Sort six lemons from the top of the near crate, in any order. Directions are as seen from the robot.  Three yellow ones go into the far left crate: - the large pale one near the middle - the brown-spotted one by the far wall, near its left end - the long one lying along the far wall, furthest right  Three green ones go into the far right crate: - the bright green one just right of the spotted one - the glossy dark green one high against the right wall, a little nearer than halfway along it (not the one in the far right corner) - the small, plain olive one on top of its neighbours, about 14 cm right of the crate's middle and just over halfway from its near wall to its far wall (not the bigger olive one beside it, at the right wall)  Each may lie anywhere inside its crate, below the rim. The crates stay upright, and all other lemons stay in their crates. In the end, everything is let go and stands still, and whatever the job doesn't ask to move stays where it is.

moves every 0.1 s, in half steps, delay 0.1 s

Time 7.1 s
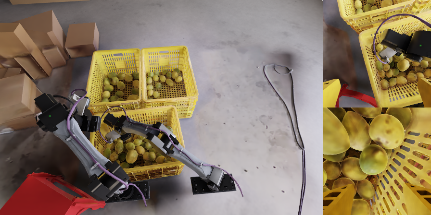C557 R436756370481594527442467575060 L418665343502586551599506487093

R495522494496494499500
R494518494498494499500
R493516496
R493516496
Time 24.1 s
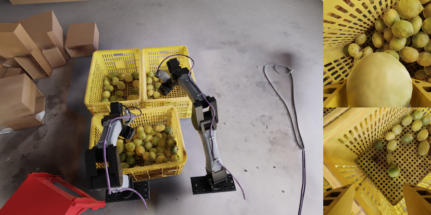C557 R501711421461586533557495582059 L446720357497596526590515458064

R520496441497496476512 L480462525498486499490
R519496433497496476512 L477456535500486500490
R518496415496492474507 L473446548504484501490
R513488439500494479500 L476456537506486502490
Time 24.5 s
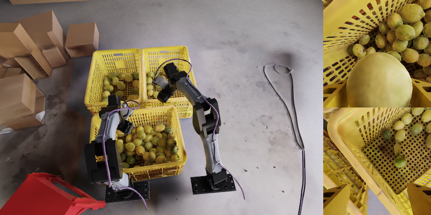C557 R501712409468590528553493585071 L444715362496597524591513460064

R513490439502494480500 L477460535506486502490
R516500434499494477500 L476464539503486499490
R518510420498492474500 L471458552504484499490
R513504445500494479500 L474462542506486500490
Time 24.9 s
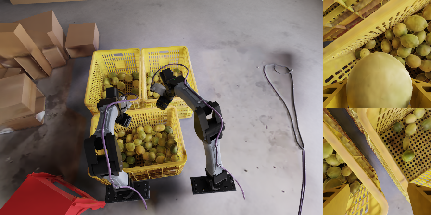C557 R500711397472593524546491588072 L442710369495597525592514463064

R513508443500492479500 L476464539506486500490
R516514442501492477500 L476468539504486499490
R517526426499490475500 L471468552504484499490
R514514448502492480500 L475472540506486500490
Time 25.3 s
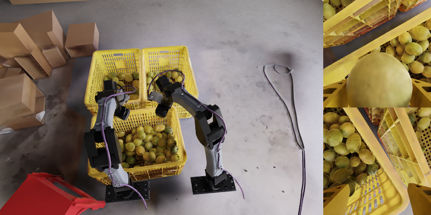C557 R499714385478596520539490592072 L440705377495596527593515465064

R511520457503492482500 L475474540506486500490
R512530462503492484500 L473476540506486500490
R512546449501488482500 L468476555508486500490
R507534464503490484500 L472478542508486500490
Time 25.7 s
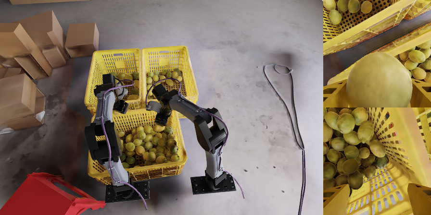C557 R499719375484597515531491595072 L438703384494596529593515468064

R504536474502490486500 L473482540507486498490
R505542478504490489500 L474484542507486498490
R508560469500488485500 L470484556509486499490
R508548475500490487500 L474488542509488499490
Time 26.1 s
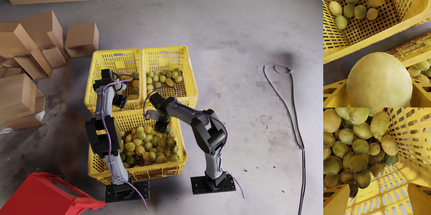C557 R498727367487599511523492597072 L436702392494595530594516470064

R505552483499490489500 L477488539509488499490
R505566485499490489500 L477490541509486499490
R510584476494488486500 L473488552511486497490
R509580478494490486500 L474490542509488499490
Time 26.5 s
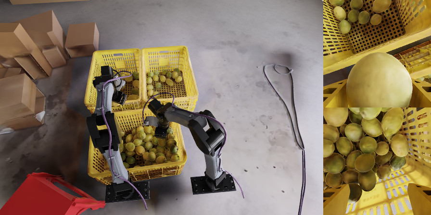C557 R497733362488599509517493598072 L434703398493595532595516472064

R511576485494490486500 L477490533509488499490
R511568493495492488500 L479488527507488498490
R512564495495492490500 L479488527509488497490
R513562493495494490500 L479488527509490499490
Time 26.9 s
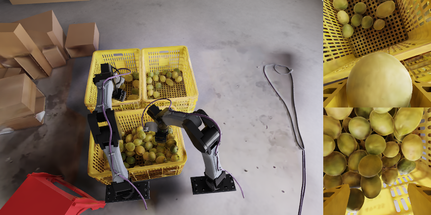C557 R496741359490599506511495599072 L433704403493594533595516474064

R516556490493494489500 L481490521507490498490
R513550491495496490500 L483486522507490498490
R511548491495496490500 L481486519507490498490
R512546487493496489500 L483486516507490498490
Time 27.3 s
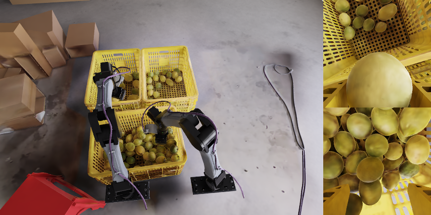C557 R496746359491599505508495600072 L432704406493594534595516475064

R514548488493496489500 L483488516507490498490
R517546486493498489500 L483490516507490498490
R516542488493498489500 L483488514507490498490
R516536488492500491500 L484488510507492498490
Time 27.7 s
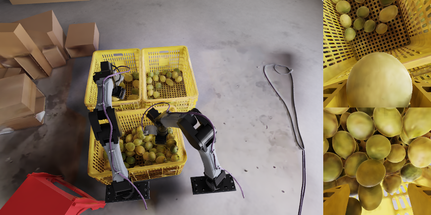C557 R496748358491600505506496600072 L431704407493594534596516475064

R516530490492500491500 L485486508507492498490
R516528490492500491500 L485486508507492498490
R518528491493500489500 L485484508507492498490
R518528491493502489500 L487486509507492498490
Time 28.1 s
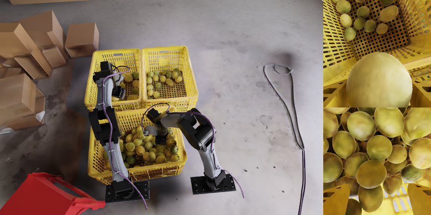C557 R496749358491600504505496600072 L431704407492594534596516477064

R517524493494502492500 L491490508507494498490
R511512497497502495500 L498496506
R506502502 L501496504
R506500502 L501496504
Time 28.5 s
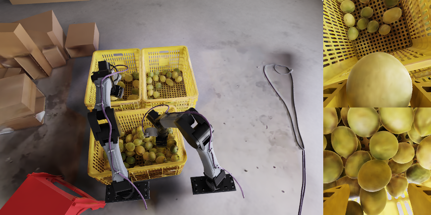C557 R497753357494600502505499600072 L429703408492593535597516480064

R506500502 L501496504
R504500501 L501496504
hold
hold
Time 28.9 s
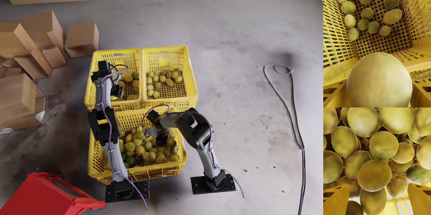C557 R497753357494600502505499600072 L429703408492593536597516481064

hold
hold
L503500497
L503500497
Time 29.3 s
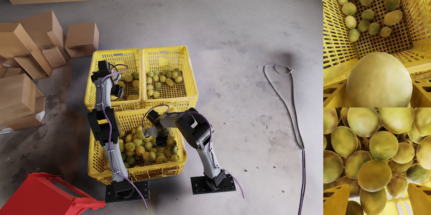C557 R497753357494600502505499600072 L429703409491593537597517481064

L503500497
L503498497
L503496499
L502492501
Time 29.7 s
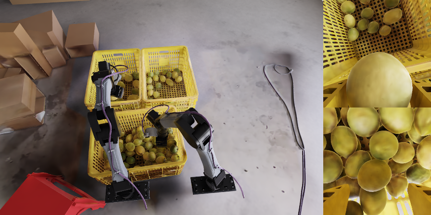C557 R497753357494600502505499600072 L429704408492593536597516480064

L502492501
L500492500
L500492500
L502492501
R501506498499500497500 L491500529505498504490
R499512497 L483508555508496507490
R499516497497500497500 L473514582512492510490
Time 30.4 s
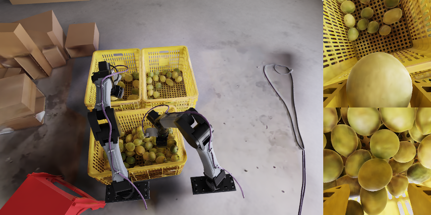C557 R498753357495600501505499600072 L429703409491593537597517481064

R496514499 L467550586506490508490
R493510502498500499500 L464588575497488510490
R491508503 L465608560491486510490
R491508503500498500500 L464610550491486510490
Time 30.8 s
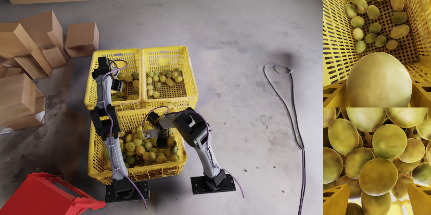C557 R499756356498600498505502600072 L425705421488590543597520484064

R491510501 L463606545493488510490
R489510501500498500500 L463602539494488513490
R489508503 L462606536494488513490
R488506505500498500500 L462612528492490512490
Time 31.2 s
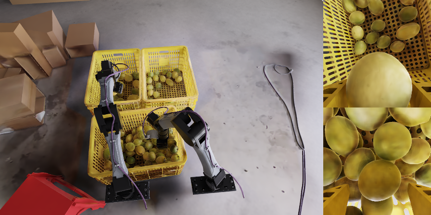C557 R499759355499600497505503600072 L422718427485591539597522487064

R488506505 L463614524490490512490
R488506505 L464618514488492513490
R491506501 L464620508488494513490
R489506501 L463620497486494512490
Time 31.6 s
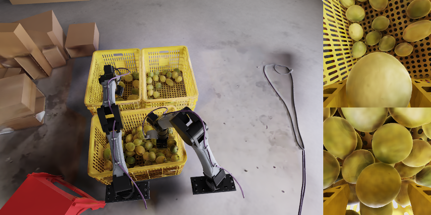C557 R499760355500600496505504600072 L420732431481591536596524488064

R489504503499498502500 L462622495486496512490
R489504503 L459626491485496514490
R488504505 L457620489485498514490
R489500503 L457618485485500514490
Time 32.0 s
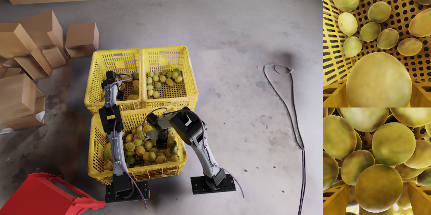C557 R499761355501600495505505600072 L418746430479593531596525488064

R489500503 L457616483485500514490
R489498503 L463590484488500513490
R489498503 L467582484488500513490
R489498503 L470576480488502513490
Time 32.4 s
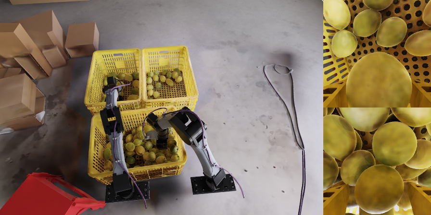C557 R499762355501600495505505600072 L415758429477594527595527487064

R489498503 L473562485490502512490
R491498501 L476554484491500510490
R494500500502498501460 L477552480489498509515
R496500501502500501460 L479548481489498509515
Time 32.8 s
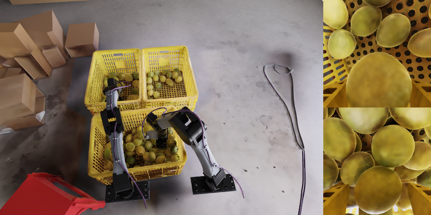C557 R498761356500600496504504600063 L414761429476593527595528486064

R497500503502500501471 L479546481489498507513
R497500503500500500472 L480554475487498507500
R497500503500500500473 L487564467484500504500
R497500501500500500473 L493556469485500502500
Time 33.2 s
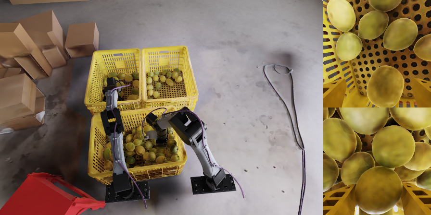C557 R498761356501600496504504600051 L411761430473592528594532487078

L501538477489500501500
L504522489494500500500
R497496501 L519484500501498496500
R497494501501500503490 L531452509507494492500
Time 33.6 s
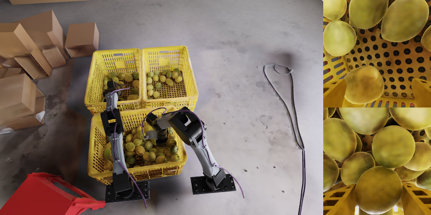C557 R498761356501600496504504600051 L410767427472593523594532485078

R497482497503500503490 L541422517512492489500
R497470495505498506490 L546378533523488486500
R499458491506498506490 L558350541526488485500
R499460491506498508490 L553360546527492487500
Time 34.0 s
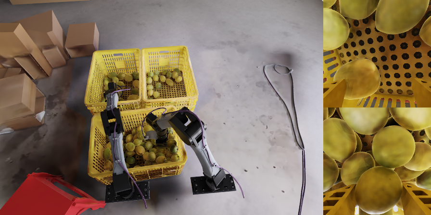C557 R498761355501600496504504600051 L412767424473594520595530489078

R500462494506500506490 L544384541524494489500
R503430497508502507490 L557372532524492482500
R508398496511502505490 L571350526525490479500
R508404494510502503490 L565358526525492480500
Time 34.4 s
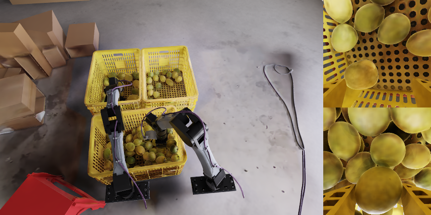C557 R497757355499600498503502600051 L416757428474593526596528495078

R514430490506502500490 L556374528524496484500
R527424500506504495490 L567366514522496482500
R537398516506506494490 L580358499522494477500
R530400518508506496490 L570370503521496479500
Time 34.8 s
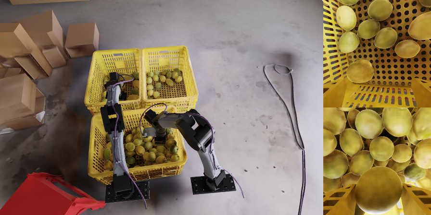C557 R496747355497600502502498600051 L421746429477593530597524500078

R526374546516506503490 L584344501529500480500
R528410538512506502490 L566372504526502483500
R542400548513506498490 L578366486524502482500
R550390562513504498490 L588358479531504482500
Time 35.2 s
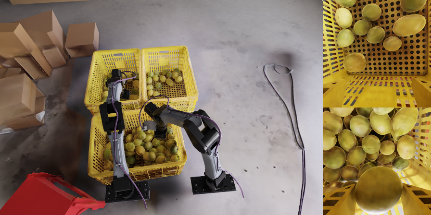C557 R496734361495600508504492600051 L429734425481592533598519501078

R541404550513502498490 L577378480526504485500
R546390562516502501490 L587364475530508484500
R551404553515500500490 L587378470529512486500
R556408557513500500490 L589398450525512487500
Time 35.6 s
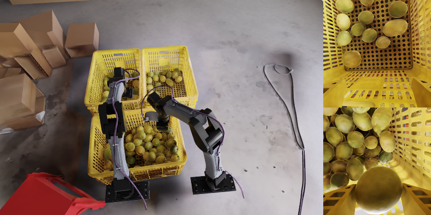C557 R499723370495599513506487599051 L437723419485591539599516500078

R560414558515502500490 L587398456527512487500
R549430538511500499490 L568410475524510489500
R548438536511498499490 L570422469524512491500
R551442539511498499490 L569432461524512491500
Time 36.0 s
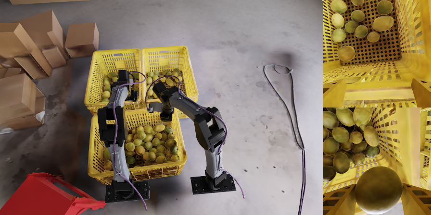C557 R505715379494598518508482598051 L446717410488589543599516496078

R557440551513500500490 L577434442523514493500
R550448543511500499490 L564426468525510493500
R550458541509500499490 L565428472529510494500
R551468539507498498490 L565438466529512494500
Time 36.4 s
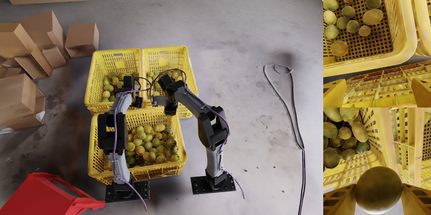C557 R510710386493597523509478597051 L454715401490589545598516490078

R557470545507500498490 L570452444524512497500
R550478536505500497490 L555448463524508497500
R546486535503500497490 L553452470528508498500
R544488534503498497490 L550462467529508501500
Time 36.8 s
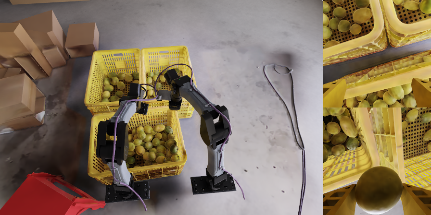C557 R516706393493596527509474596051 L462716391493587548597517483078

R550486541505500497490 L559474451527510502500
R544486533 L549466469525508499500
R545488531 L548470479528508498500
R542488532504498499490 L548482481530506499500
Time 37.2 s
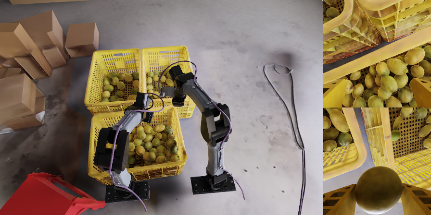C557 R521705398494596529510472596051 L469719382493586551595521477078

R547490538 L556498467527510500500
R543490530504500499490 L548486481525508499500
R539490529 L544488495526506496500
R535490528504500501490 L545494503530506497500
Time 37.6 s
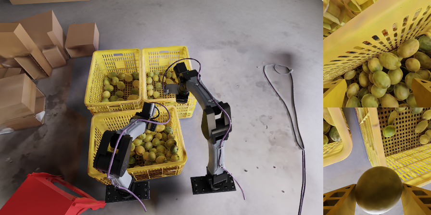C557 R526705403496595530509471595051 L475726375493584554592526471078

R537488535506500502490 L552514493528510496500
R534490525 L547508498525508495500
R534490525 L544516507523508494500
R532488526505498504490 L544528514523508494500
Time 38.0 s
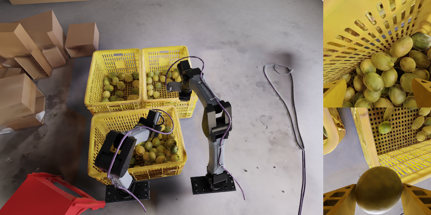C557 R530704407496595531510469595051 L481732371495581559589530467078

R533488529505498504490 L550548507520512496500
R531490522 L542532507518510497500
R528490523505500504490 L542526519520512496500
R526490523505498504490 L545524531526512496500
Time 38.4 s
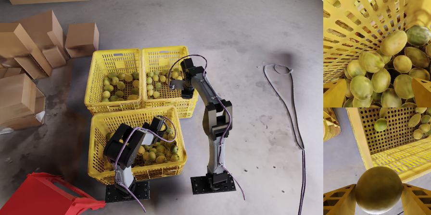C557 R533704411496594533510468594051 L485744369496580560587532463078

R528490523505498504490 L547538529525514495500
R525490522505500504490 L542530519520512496500
R523490520505500504490 L539512531525510495500
R520490517505500504490 L536498540528510492500
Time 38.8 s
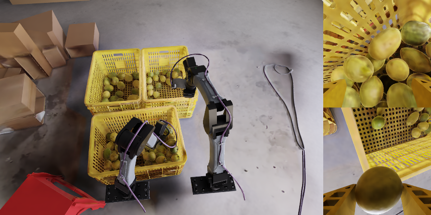C557 R536704413496594533510467594051 L488754370498578563584535459078

R518488516505498504490 L533500542525508493500
R518488516505500504490 L532496539523508494500
R516488515505500504490 L532488539523508493500
R517490514505500504490 L533480542523506493500
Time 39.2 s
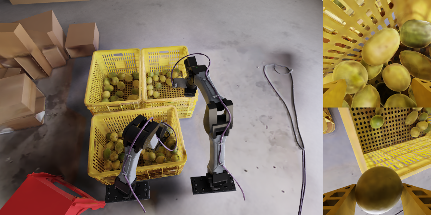C557 R537704414496594534510467594051 L489760372499575566583538458078

R515490513505500504490 L535476542521506492500
R517490514505500504490 L535476542521506492500
R516490515505500504490 L534480540519506491500
R516490515505500504490 L531486535517506493500
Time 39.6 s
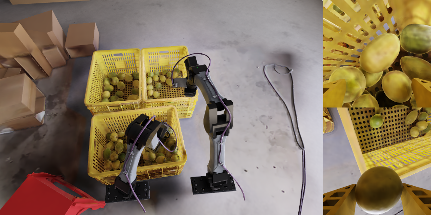C557 R537704414496594534509466594051 L490762375500572570582540458078

R514490515505500504490 L527484527513504493500
R513488512505500504490 L523484520510504495500
R513488512505500504490 L521484513506502494500
R514488510505500504490 L519484512506502494500
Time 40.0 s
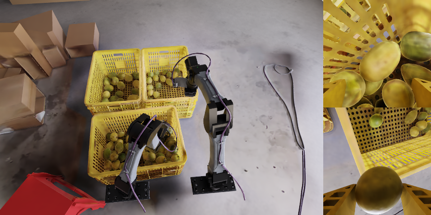C557 R538704415496594534509466594051 L491762377502569572581541459078

R514488510505500504490 L519484512506502494500
R512490510 L519484512506502494500
R504490508 L519484512506502494500
R498490508 L517484512506502495500
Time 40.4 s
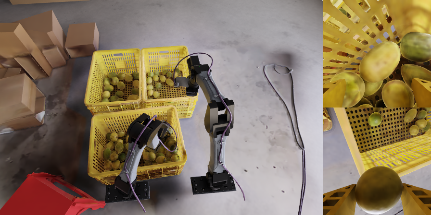C557 R540704415496594534510466594051 L492762377502569572581541459078

R496490507 L514486509506502495500
R496490505 L508490507504500495500
R499492504 L505490506
R499494502 L505492506
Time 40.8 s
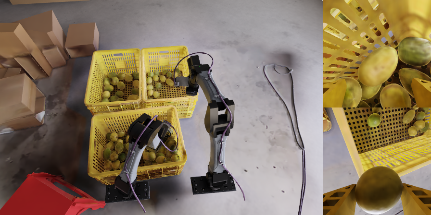C557 R539704416495593535510465593051 L493761378503568573581541459078

R500496500 L503494505
R498496499 L503494503
R499496497 L503494503
R499496497 L503494503
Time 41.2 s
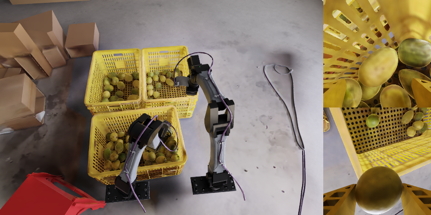C557 R539703416495593536510465593051 L494761378503568573582540459078

R499496497 L501496503
R499496497 L501496503
R499498497 L502496501
R499498497 L501496503
L501496503
L501496503
L501496503
L501496503
L499496502
L499496502
hold
R503498499
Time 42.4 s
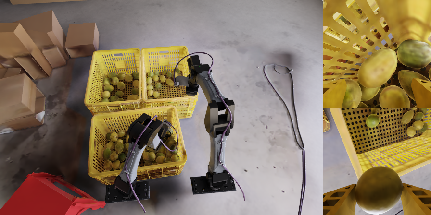C557 R539703416495593536510465593051 L494760378504568574582540459078

R503498499
hold
R493514523501496498490 L501504503
R488530546504494495490 L502506507
R482544572504490493490 L503510511
R487558563500492494490 L500514506
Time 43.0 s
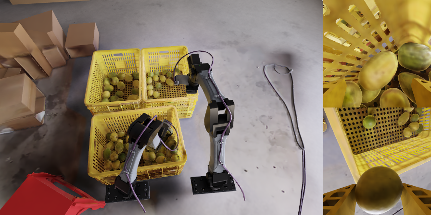C557 R539701420494592539509461592051 L495760380505567574582540459078

R486586560497490491490 L499520502
R485594556495490490490 L496526499
R480592571501488490490 L496530501495500503500
R482578557501490490490 L493534496494498505500
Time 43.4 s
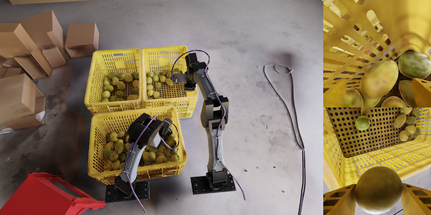C557 R537708429494591540505460591051 L496758382506565576583539460078

R483588547499490489490 L490540493492498504500
R484594545499492489490 L488544492492498506500
R483606554499492489490 L489544495492498506500
R487596542499494489490 L489542495492498506500
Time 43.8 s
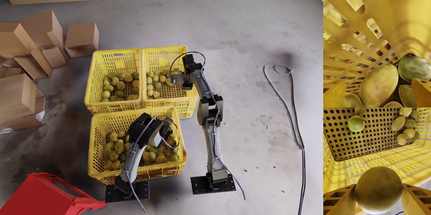C557 R535716436495591542500458591051 L497758384506564577583539460078

R491608529495494490490 L487542494492498506500
R492612519493494489490 L486544491492498506500
R491620522493494489490 L484548491492498506500
R492608519495496490490 L484546491492498506500
